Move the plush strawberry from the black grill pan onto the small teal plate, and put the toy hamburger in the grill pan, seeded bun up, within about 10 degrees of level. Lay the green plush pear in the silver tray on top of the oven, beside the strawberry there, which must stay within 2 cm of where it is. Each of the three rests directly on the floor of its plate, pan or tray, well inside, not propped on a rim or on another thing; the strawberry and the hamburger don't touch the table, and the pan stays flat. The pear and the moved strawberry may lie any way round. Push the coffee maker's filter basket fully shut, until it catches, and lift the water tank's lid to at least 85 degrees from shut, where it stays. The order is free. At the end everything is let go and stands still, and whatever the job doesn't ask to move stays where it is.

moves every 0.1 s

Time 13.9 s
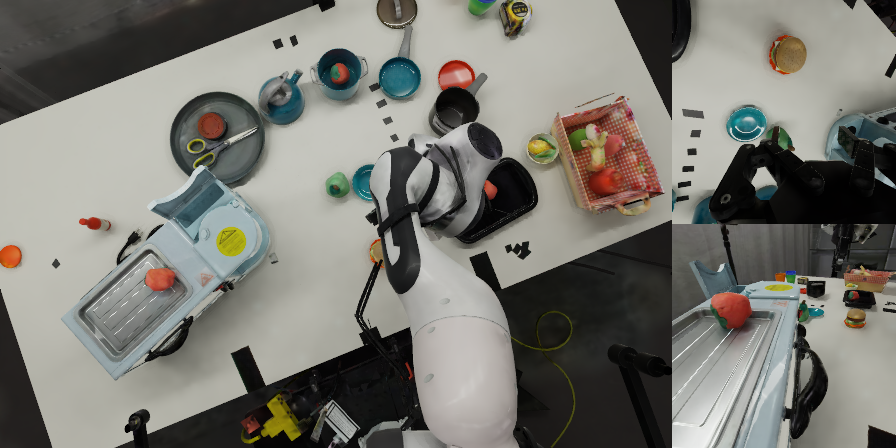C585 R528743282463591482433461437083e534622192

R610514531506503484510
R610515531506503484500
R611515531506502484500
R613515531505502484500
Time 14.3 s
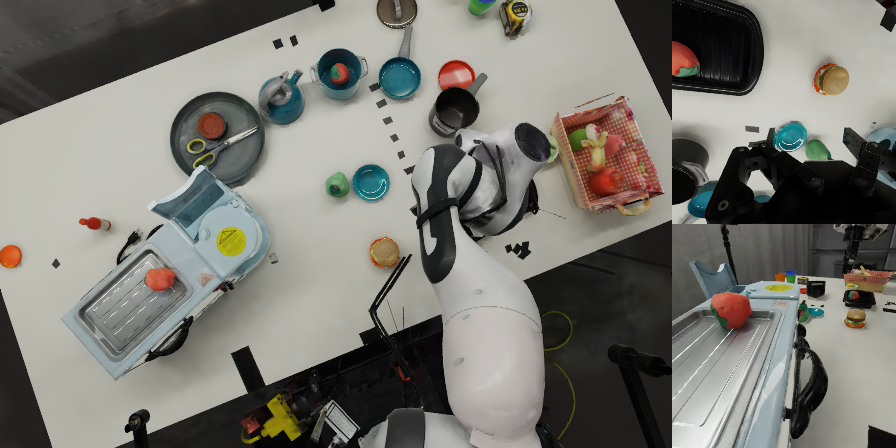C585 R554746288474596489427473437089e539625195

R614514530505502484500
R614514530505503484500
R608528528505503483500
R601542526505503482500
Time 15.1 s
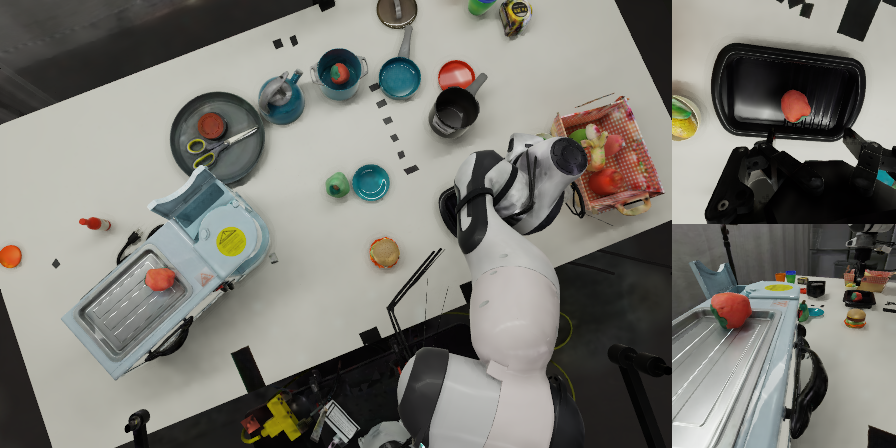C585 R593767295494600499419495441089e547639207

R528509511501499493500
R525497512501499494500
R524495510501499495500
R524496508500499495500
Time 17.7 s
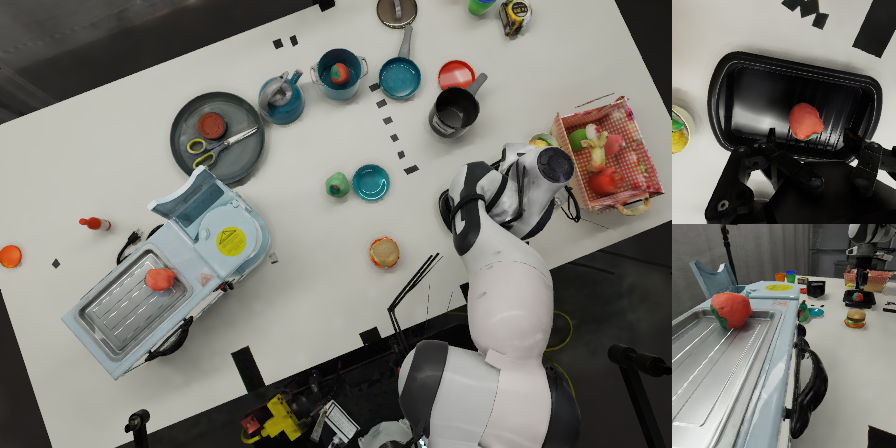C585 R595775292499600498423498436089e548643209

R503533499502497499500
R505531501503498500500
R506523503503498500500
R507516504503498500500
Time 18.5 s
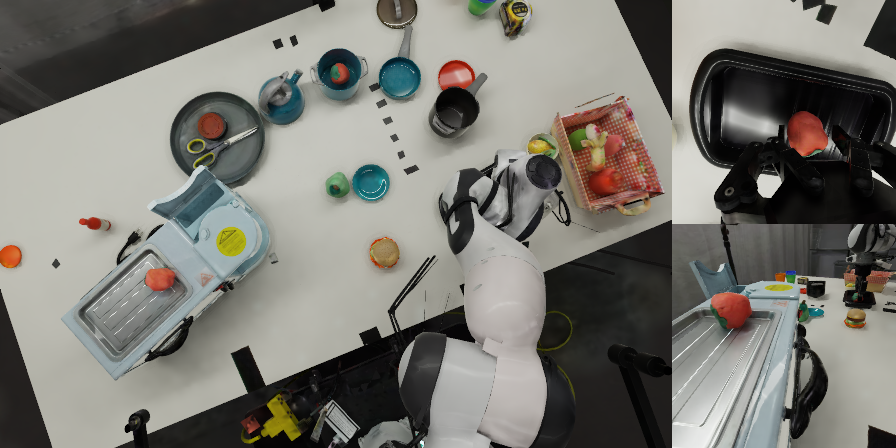C585 R596783291500600498424499435061e548646211

R505507505503499501460
R503506504502500501460
R502504503501500501460
R500502502500500500462
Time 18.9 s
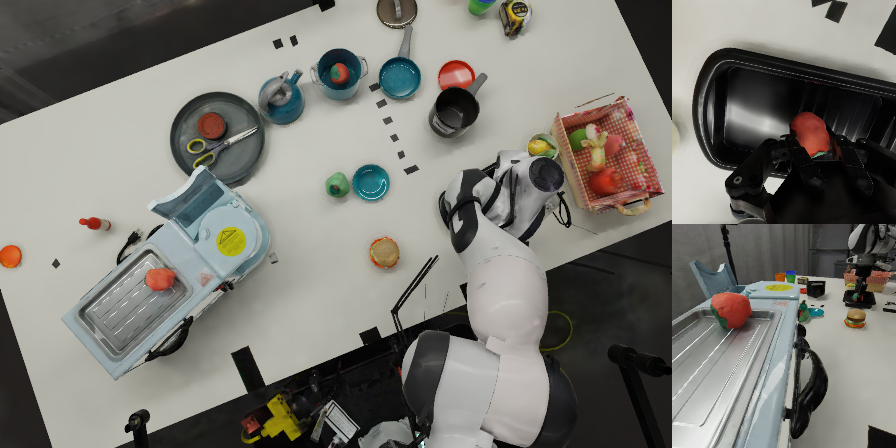C585 R597784292500600500425500434039e550647211

R499487497500500500462
R498472491500500500462
R498456489
R498443487
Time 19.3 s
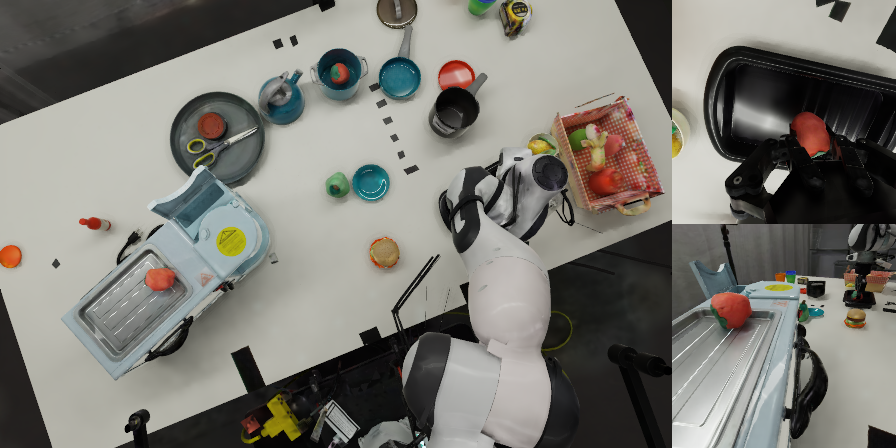C585 R598780294500600502425501434039e549645210

R497432483
R495426481497500500490
R494429479496500500490
R492434479496500500490
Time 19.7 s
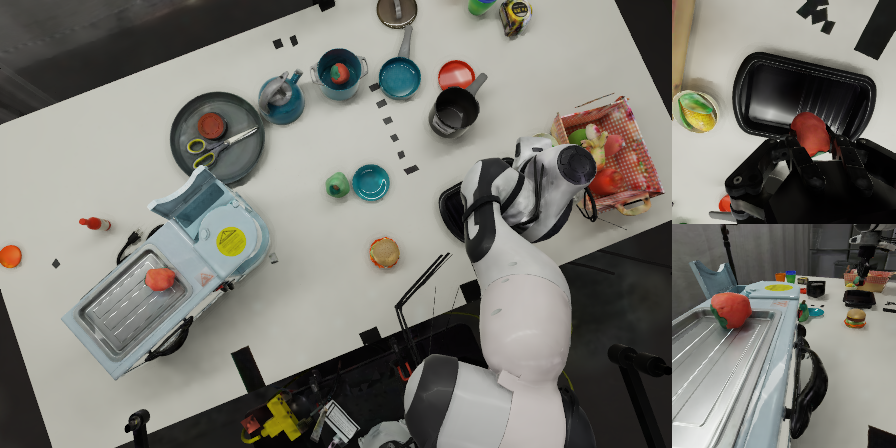C585 R599761295499600504425502434039e548636204

R492455478496501499490
R493474479496501499490
R493488479496502499490
R494495480495502499490
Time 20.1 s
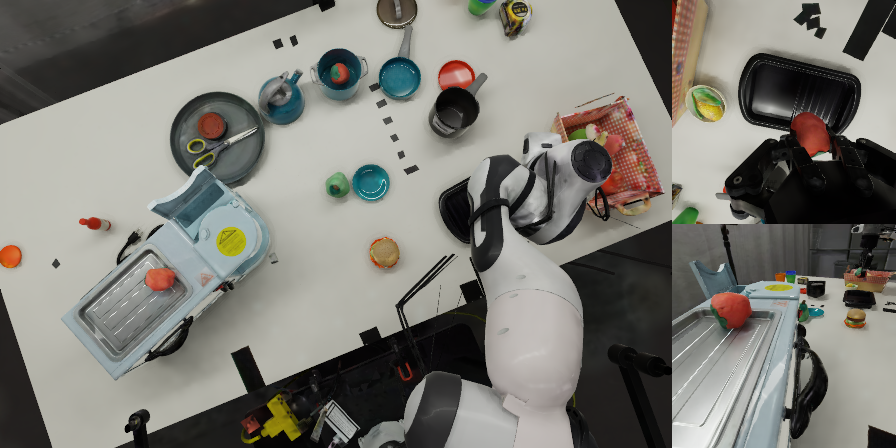C585 R598753294498600504426501433039e547631200

R495496481495502498490
R496494483496502498490
R495493486497502499490
R496493490
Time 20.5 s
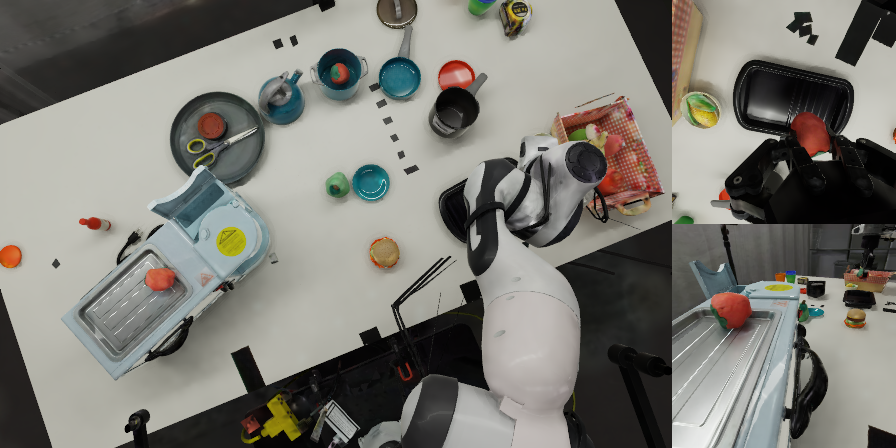C585 R597753291500600501425500434039e546630199

R498495493
R500497497
hold
R501502501
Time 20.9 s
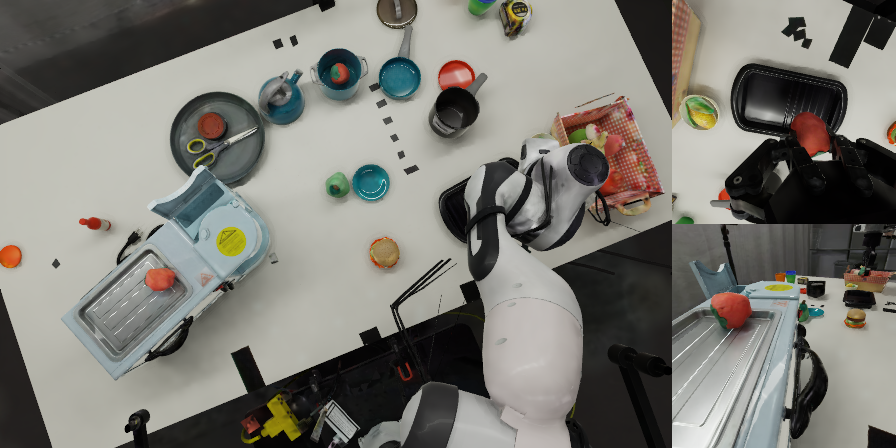C585 R596751289499600500424500435039e546628198

R501502502
R501502502
R501502503
R501502503
R501502503
R501502503
R501502503
R482502507500494500490
R463501511500488500490
R439501515500480500490
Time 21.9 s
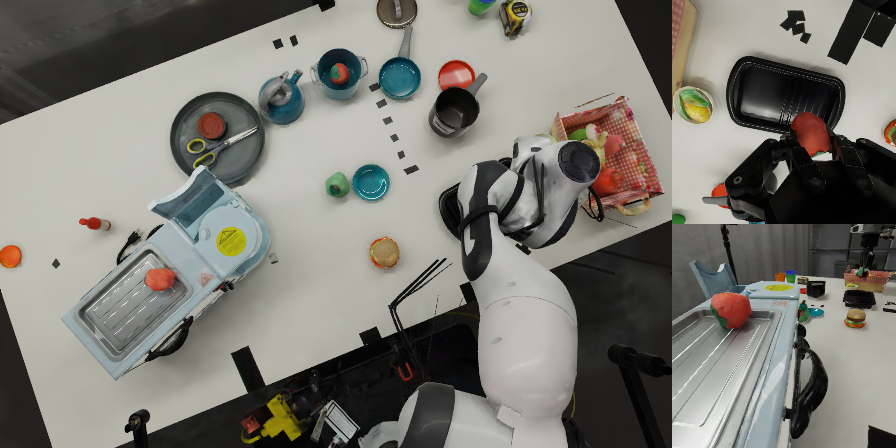C585 R591752291499600499428499431039e544629198

R423499517501475500490
R415497516501473500490
R414495514502472500490
R416494513502471500490
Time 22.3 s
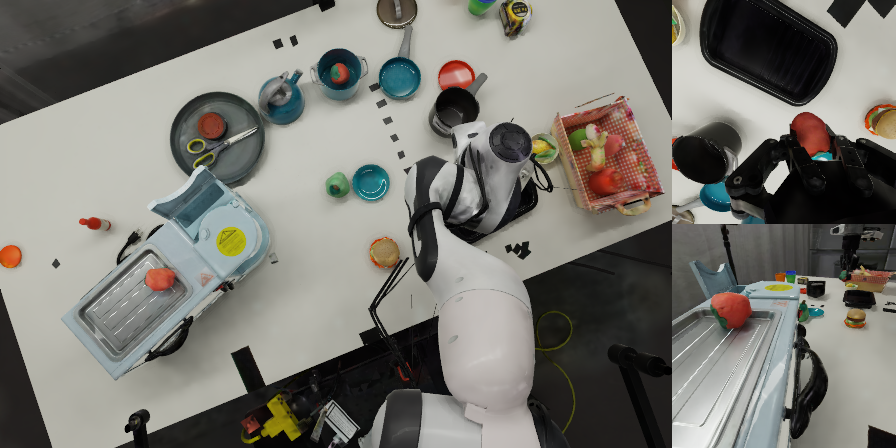C585 R565753297500600498448498415039e537628199

R418493512502471500490
R420494512502471500490
R420494513502471501490
R429503514502472501490
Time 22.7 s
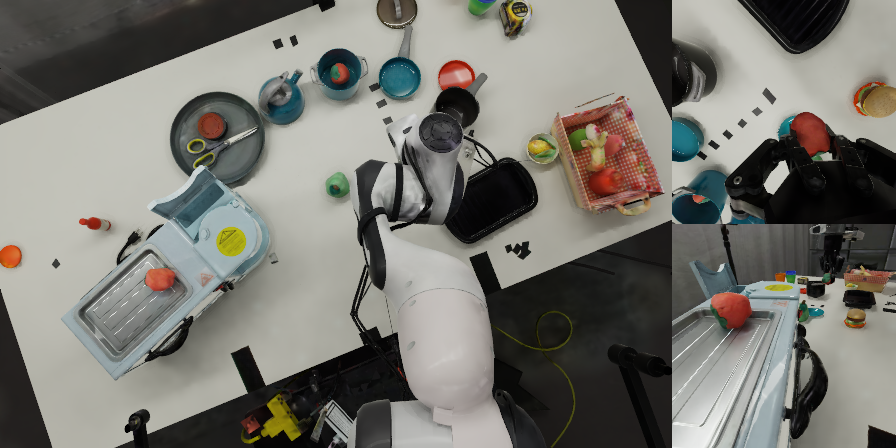C585 R538752301500600498474498403039e531628199

R438512515502474501490
R459527514502482500490
R475540513501489500490
R491550512501494500490
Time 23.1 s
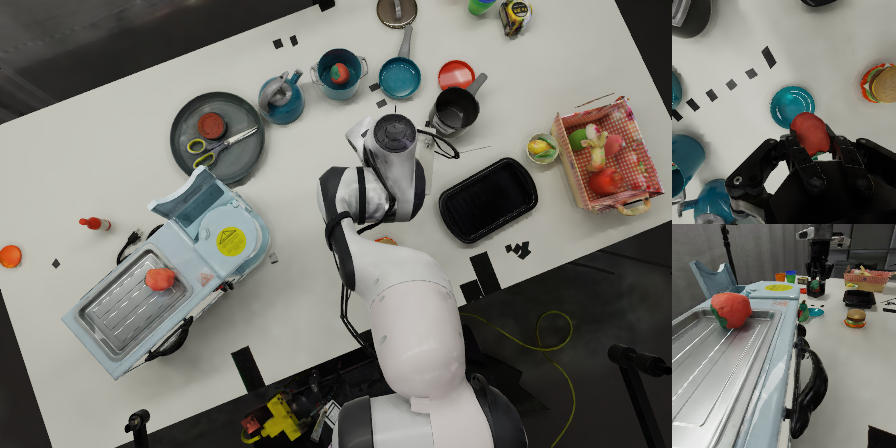C585 R524759302500600498490498401039e527631201

R498554511501496500490
R501554511502497500490
R501552511502497501490
R500540510502497501490
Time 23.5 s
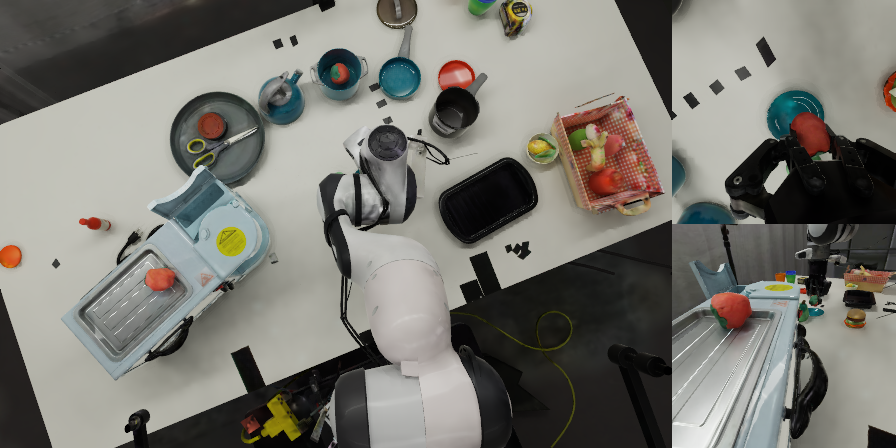C585 R524774302501600498491498400039e526639207

R499529510502498501490
R499517511502498501490
R499509510502498502490
R499505510502498502490
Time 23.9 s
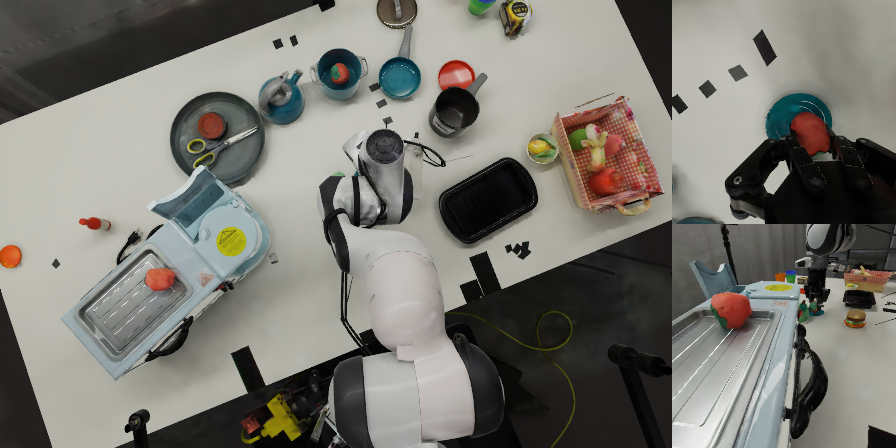C585 R524780303501600498492498400039e526643210

R500504509502498502490
R500503508
R500504507
R500503507
R500503507
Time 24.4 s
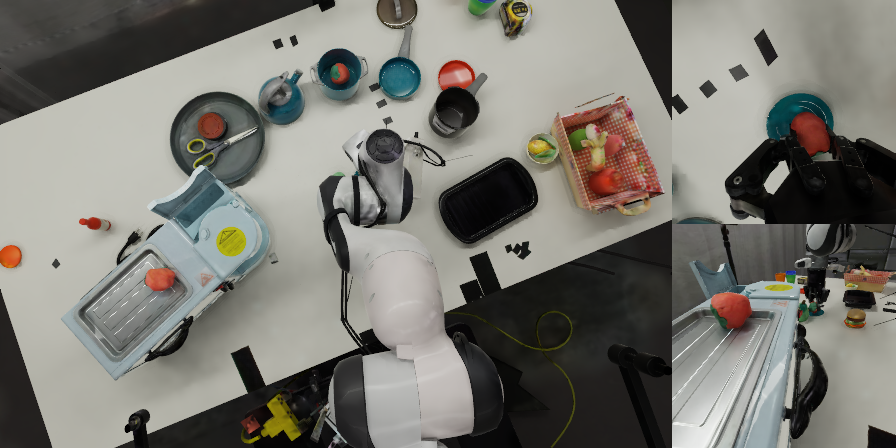C585 R524781303501600498492498400039e526643210

R500502506502498502540
R500502504502498502540
R500502503501499501540
R500502501501500501540
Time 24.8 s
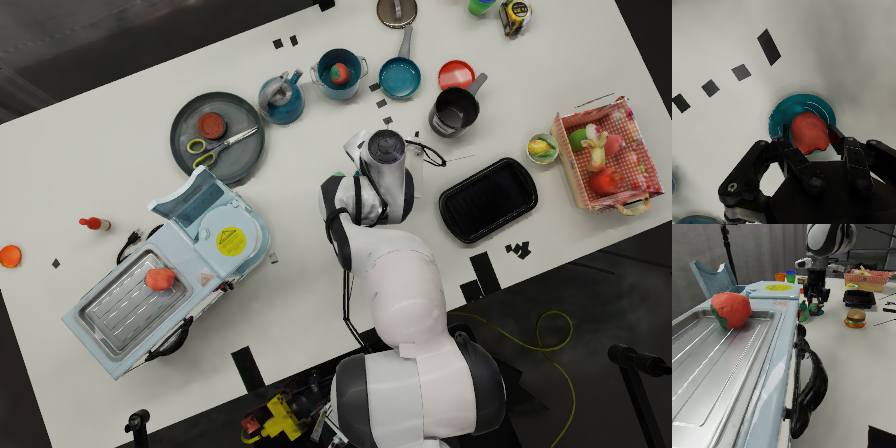C585 R524781304500600499493499400060e526644211

R499501501501500501533
R499501501501500501524
R499501500500500501514
R499501500500500501505
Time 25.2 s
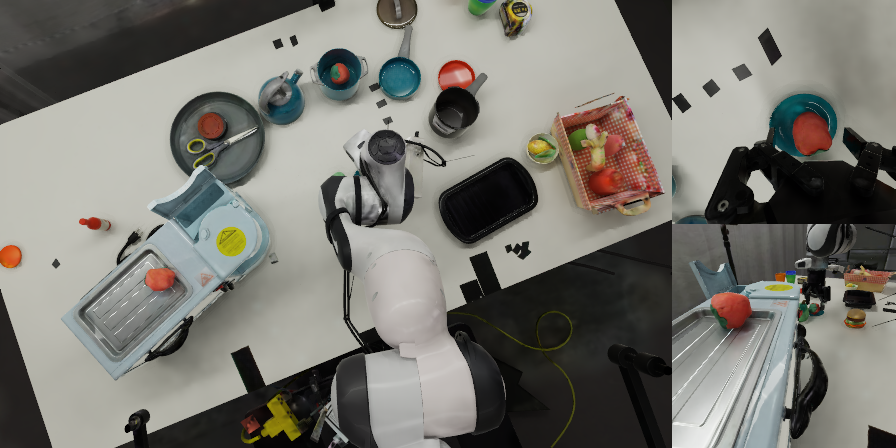C585 R524781304500600500493500400089e526644211

hold
hold
hold
R499479500
R499459500
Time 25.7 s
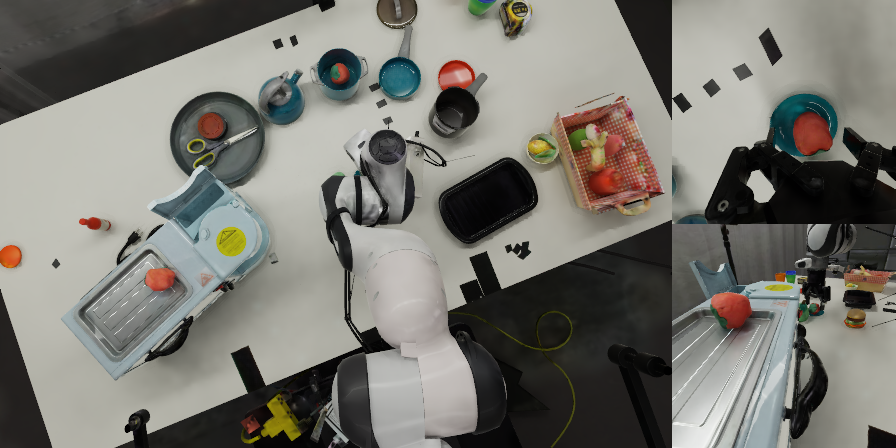C585 R524780305500600500493500400089e527643210

R501436492500502500500
R503419481499504500500
R508429453498516500500
R513446428497527500500
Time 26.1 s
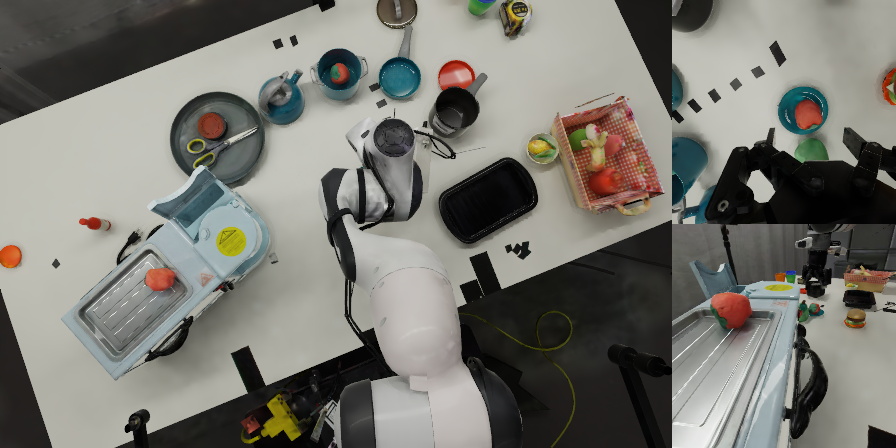C585 R525762304499600502487502401089e528633203

R517466406497536500500
R517479394497540500500
R515492394499542499500
R513501397499542499500
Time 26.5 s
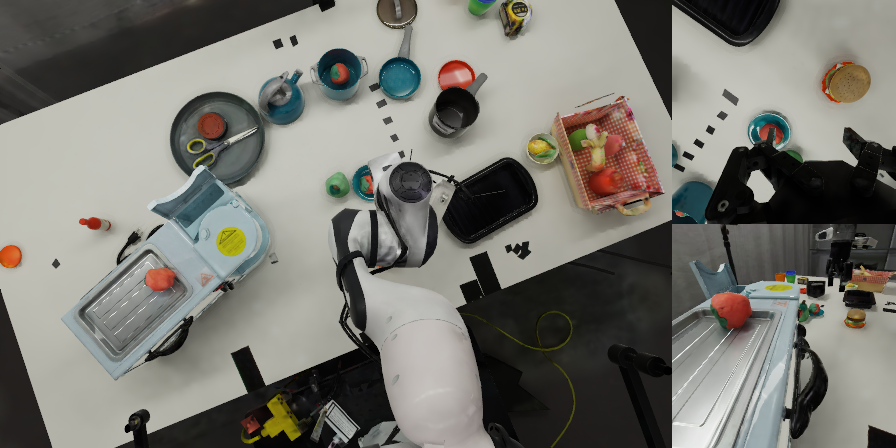C585 R530758280500600500451500413089e529620189

R510514411500539500500
R508525424500536500500
R504519448501526500500
R501509468501516500500
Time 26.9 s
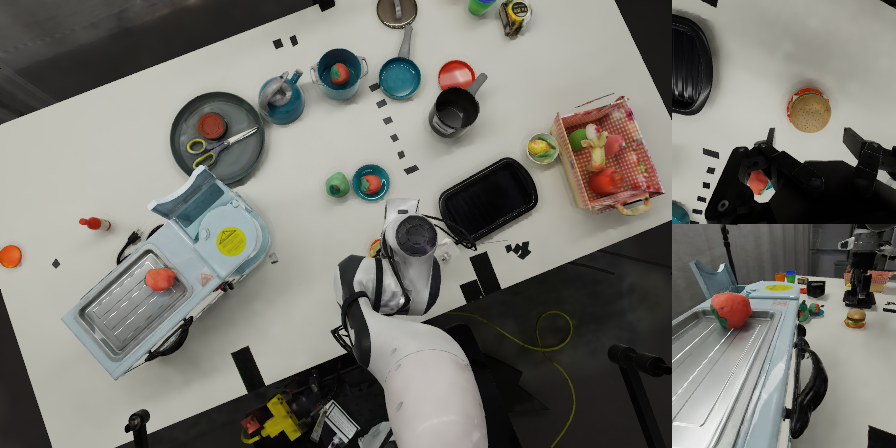C585 R533766261500600500427500431089e529616183

R499499484501509500500
R498493491501506500500
R498492493500504500500
R498492492500504500500
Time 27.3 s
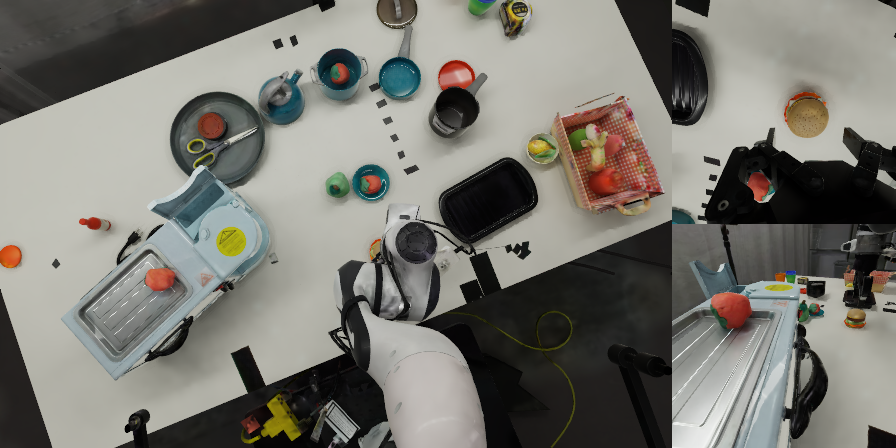C585 R534766260500600500424500434089e529615182

R498493492
R498495493
R499497495
R500499497
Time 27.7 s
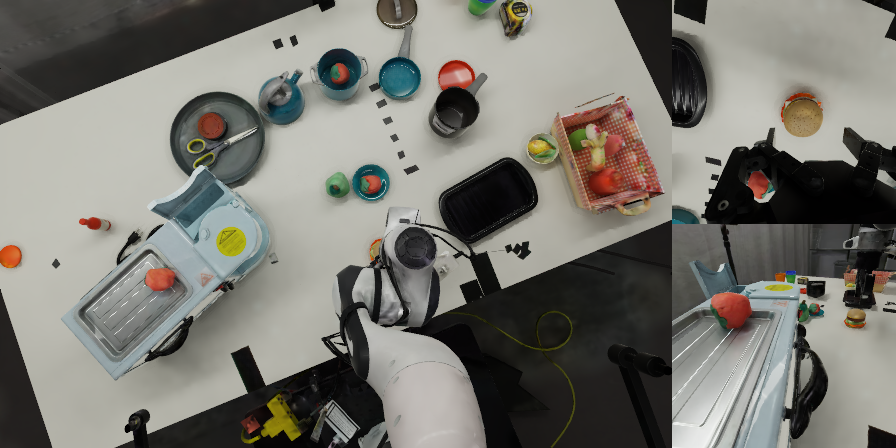C585 R533764258500600501423500436089e528614180

hold
hold
hold
hold
R500501502
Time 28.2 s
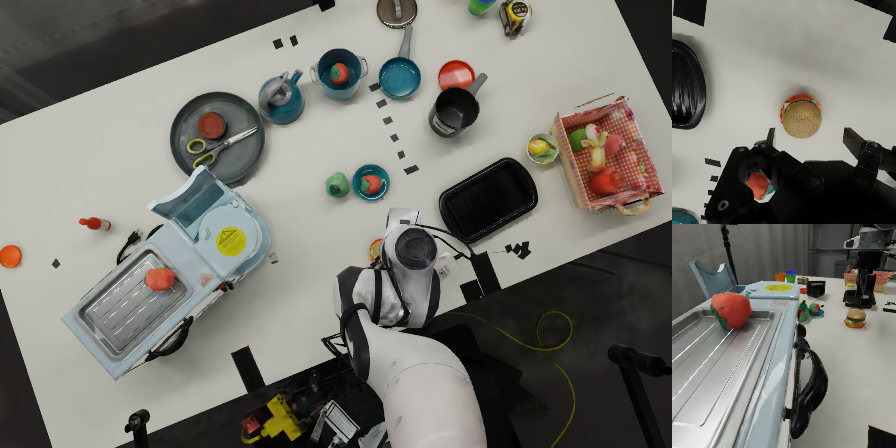C585 R533764258500600500423500436089e528614180

R500501502
R500501502
R500501503
R500501503
R500512504
R499524504
R499535505
R500543508
R501541509
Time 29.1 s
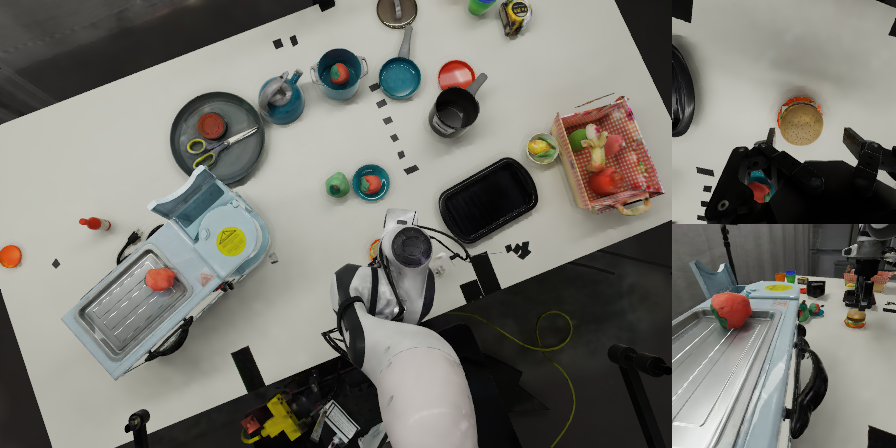C585 R532771257500600499422499437089e527617185

R503536509
R503530509
R503525508
R502518508502498501500
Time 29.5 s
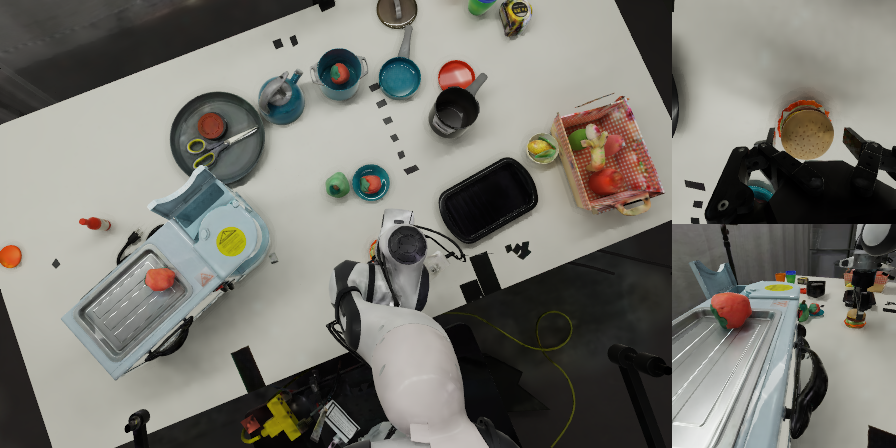C585 R532779258500600498422499437089e526622191

R502512507502498501500
R502508506502498501460
R502505506503498500460
R502504505503499500460
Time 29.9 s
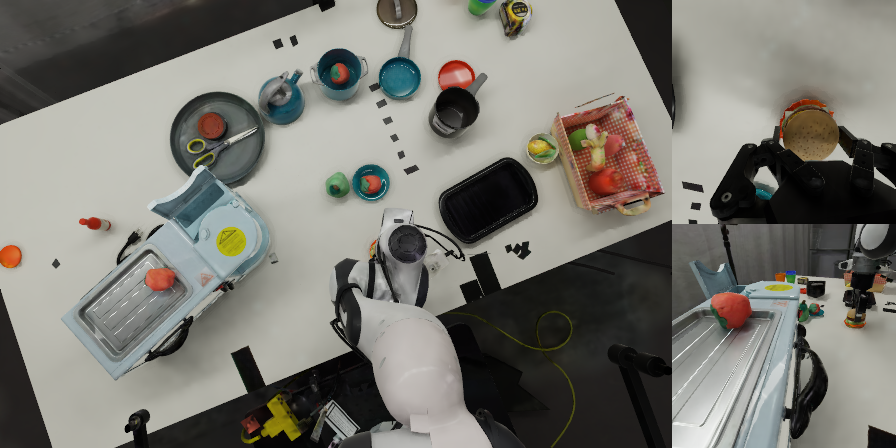C585 R532781259500600499423499436072e527623193

R502504503502499500460
R501504501501499500460
R501505500500499500460
R502488496500500500460
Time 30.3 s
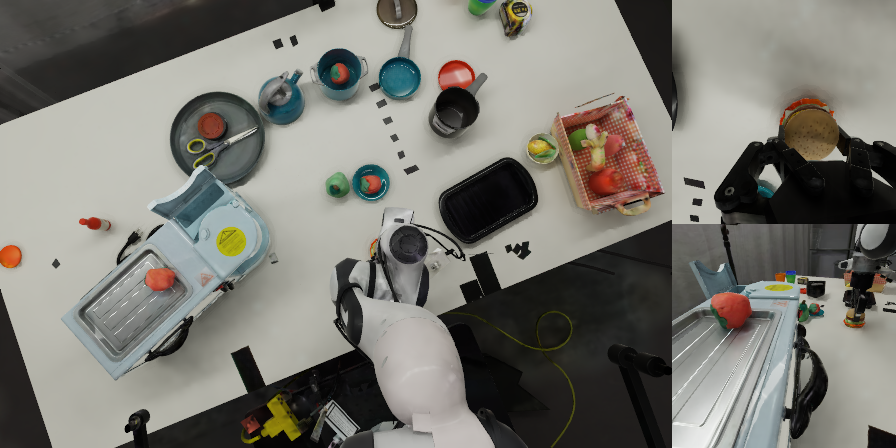C585 R532781260500600500423500436066e527623193

R503472492500500500460
R508455494
R512439495
R509445493
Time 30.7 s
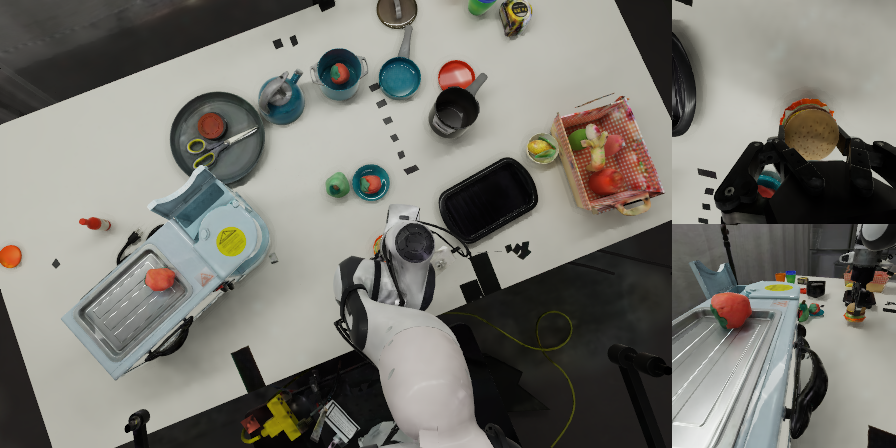C585 R535774262500600502423501436066e528620189

R505458490
R500474486
R499485484
R499489485
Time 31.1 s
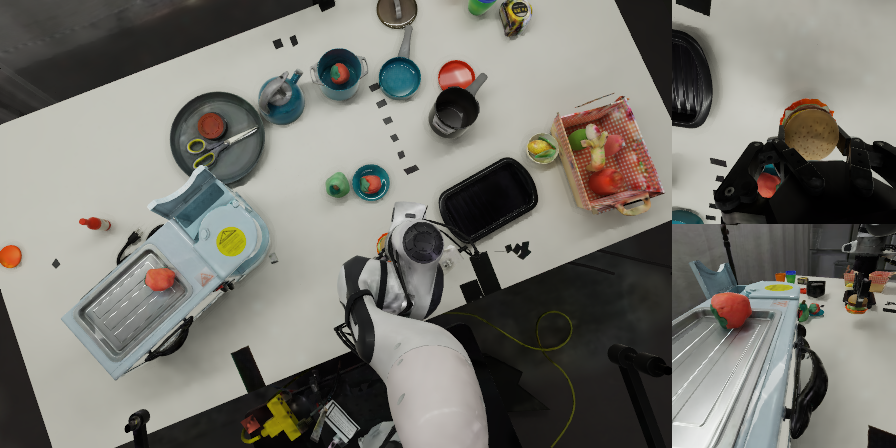C585 R536768262499600502423500436066e529616184

R499489487
R499488491
R498490494
R498493497
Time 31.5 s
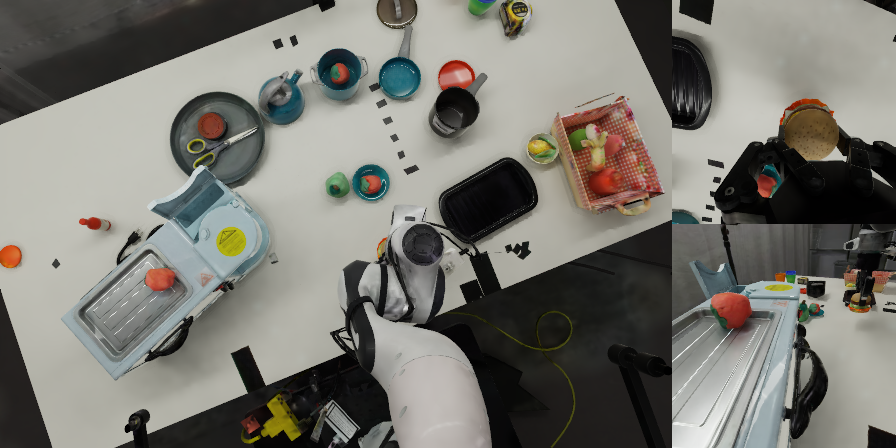C585 R536765259500600500424500435066e529615181

R499497498
hold
R501503501
R501503502
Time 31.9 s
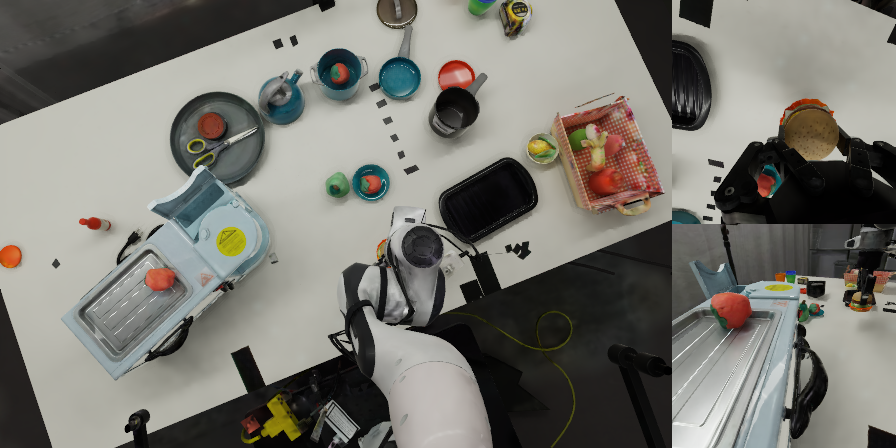C585 R535764258500600500423500436066e529614180

R501503502
R501503502
R501503502
R501503502
R501503502
R501502503
R501502503
R500501504
R500500504
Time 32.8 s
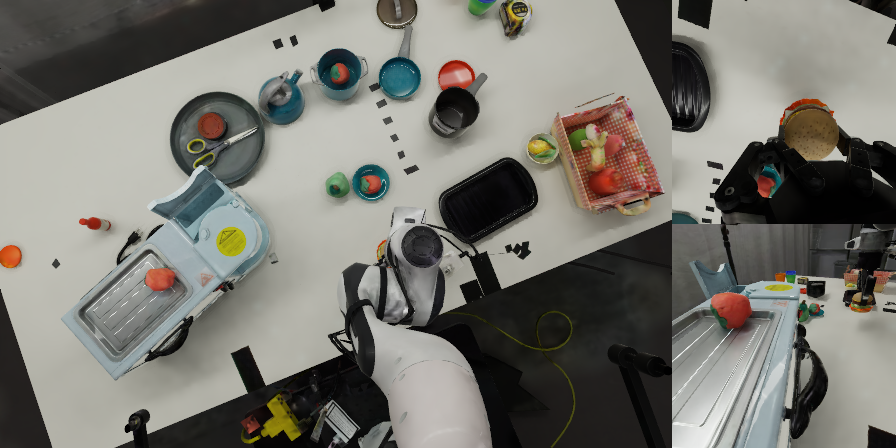C585 R535765258500600500423499436066e529614180

R500500504
R500500503
hold
hold
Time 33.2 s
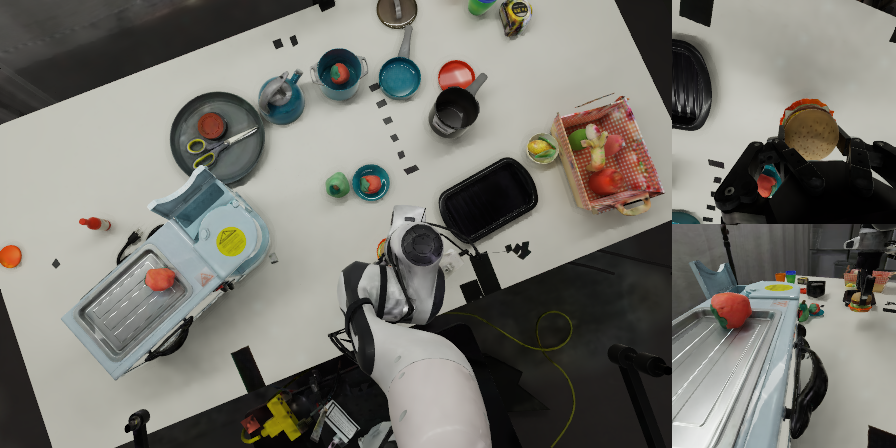C585 R535765259500600500423500436066e529615181

R517500509500503500490
R534500518500506500490
R556500529500510500490
R570500536499513500490
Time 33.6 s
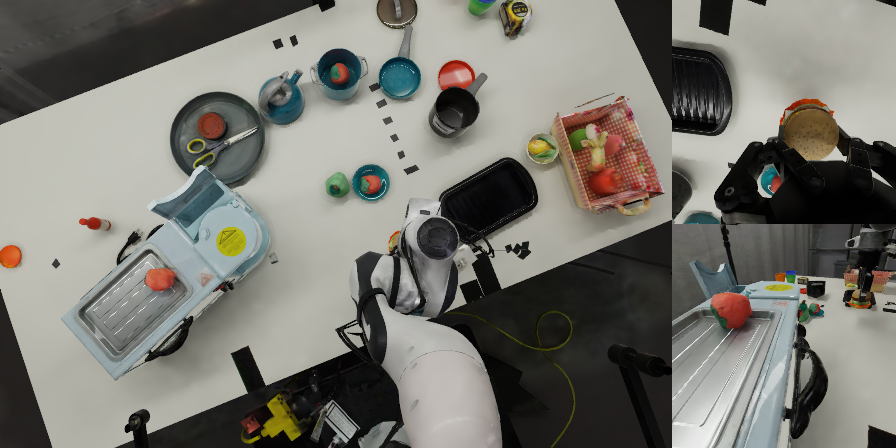C585 R546764264501600502419502441066e531616184

R576501539498514501490
R576502542498513502490
R574503543498513503490
R572504544499513503490
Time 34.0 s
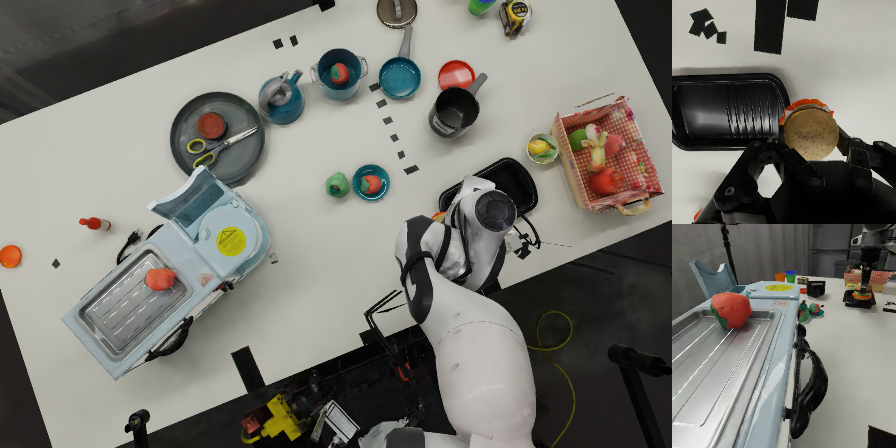C585 R570763275502600501411503455066e538622191

R572504545499513503490
R572505546499513503490
R564513542499512503490
R556521539499511503490
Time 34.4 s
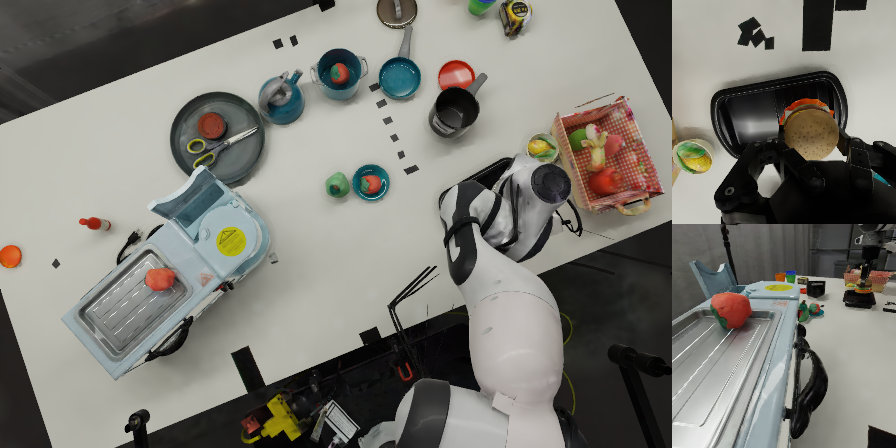C585 R593764286502600501405503468066e545631200

R537535530499507503490
R522544522499504503490
R507540515499501503490
R499531511499500503490
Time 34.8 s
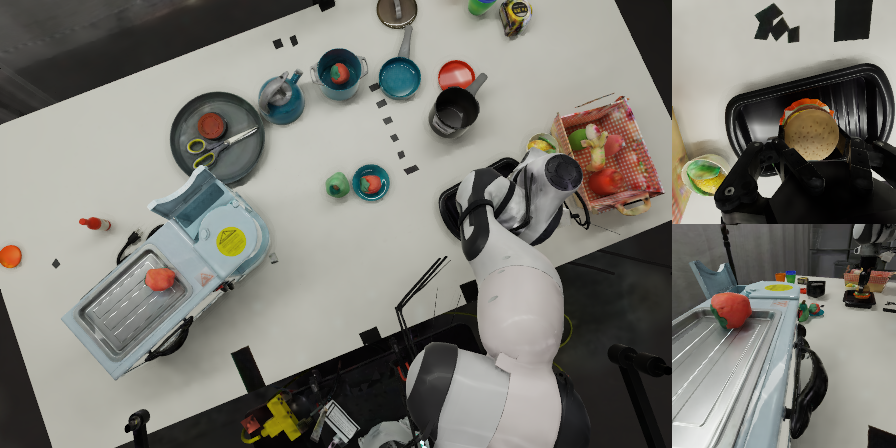C585 R602775291503600499404502473066e550642208

R496518510500500503490
R496508509501500503490
R497503508502501503490
R496501506502501503490
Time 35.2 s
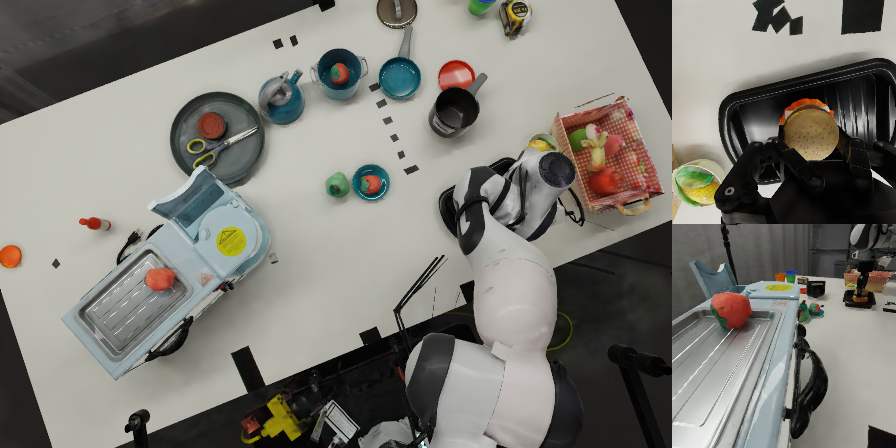C585 R602779292503600499404502472066e550646210

R496500505502501503490
R496500504502501503490
R496500504502500503490
R496500504502500503490
R496500501501500503524
